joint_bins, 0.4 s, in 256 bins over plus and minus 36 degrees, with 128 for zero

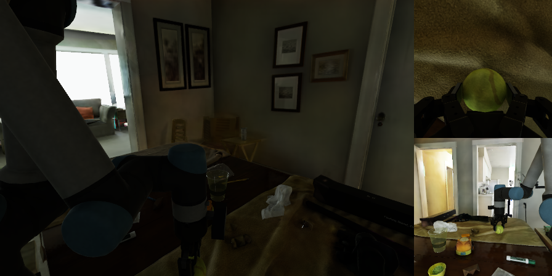R joints -223 -80 144 -154 -90 7, 342 -139 50, 0 0 -100, -77 -64 0, 61. Camera 121 -455 477, 63 73 -26, 75 -66 -2

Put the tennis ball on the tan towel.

127 129 129 124 130 127 233
